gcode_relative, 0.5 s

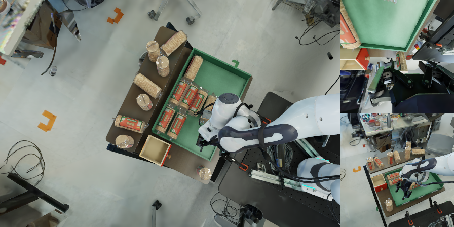R 473 175 128, -25 53 -81, -94 -33 7, 84. Camera 655 237 1225, 6 -11 -99, -85 -52 0

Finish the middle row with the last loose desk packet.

G91 G1 X-12.9 Y25.2 Z3.5 A10.8 B1.8 C0.7 S84.2
